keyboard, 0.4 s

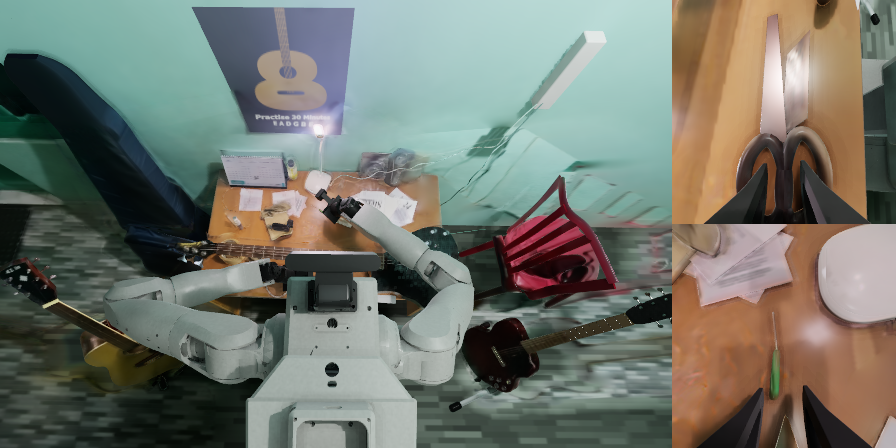R -11 1406 608, -43 84 32, 58 -1 81, 31. L -103 1425 311, 54 84 3, 6 0 -100, 25. Camera 1445, 2 93 36, 100 -2 0

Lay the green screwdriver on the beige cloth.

R> a3 f16 w8 L> a1 r2 z2
